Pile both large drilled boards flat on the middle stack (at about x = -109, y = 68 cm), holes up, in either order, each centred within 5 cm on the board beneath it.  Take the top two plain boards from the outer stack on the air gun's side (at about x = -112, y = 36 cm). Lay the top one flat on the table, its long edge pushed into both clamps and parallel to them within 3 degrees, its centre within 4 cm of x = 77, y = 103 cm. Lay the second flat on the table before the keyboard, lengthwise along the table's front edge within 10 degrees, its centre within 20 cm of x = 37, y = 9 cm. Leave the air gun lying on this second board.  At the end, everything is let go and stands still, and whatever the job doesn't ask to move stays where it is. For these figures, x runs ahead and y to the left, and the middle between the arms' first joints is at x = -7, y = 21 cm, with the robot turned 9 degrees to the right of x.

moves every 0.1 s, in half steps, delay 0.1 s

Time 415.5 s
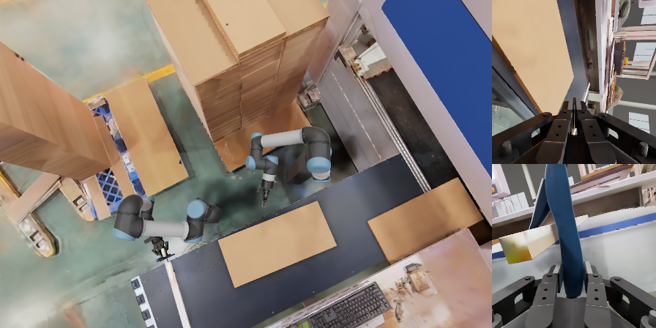C579 R354991183547500412414525454025 L522927267482534408494406466001

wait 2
R499494502
R496488505
R491488516
R489494526
R489498532
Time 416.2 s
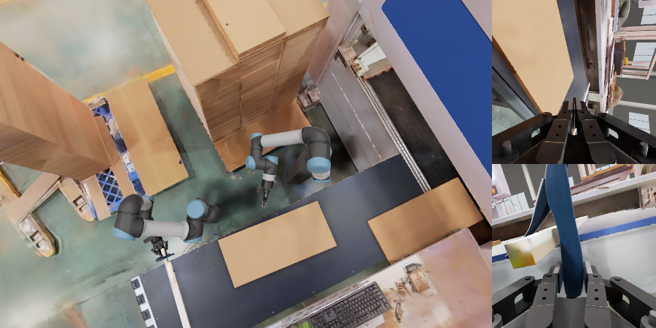C579 R353990183547500412414525454025 L522927267482534408494406466001

R489498532
R489498532
R489498532
R489498532
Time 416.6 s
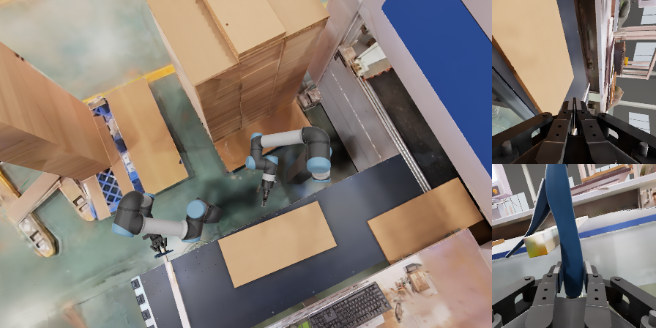C579 R351990190547500412414525454025 L522927267482534408494406466001

R489500532
R489500532
R489500532
R489498532
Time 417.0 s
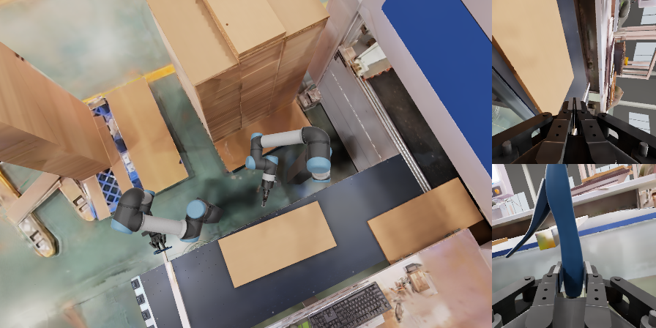C579 R349990195547500412414524455025 L522927267482534408494406466001

R489498532
R489500532
R489500532
R493500521
